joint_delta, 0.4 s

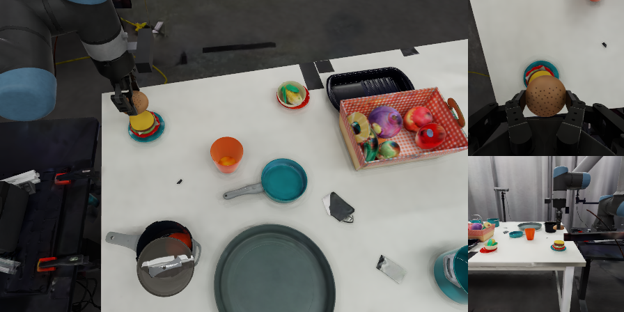R joints -165 -86 132 -136 -90 15, 350 232 147, -1 0 -100, 0 -100 0, 57. Camera 553 -218 708, 3 45 -89, 100 -7 0

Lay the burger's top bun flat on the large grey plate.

R499500497501500499460
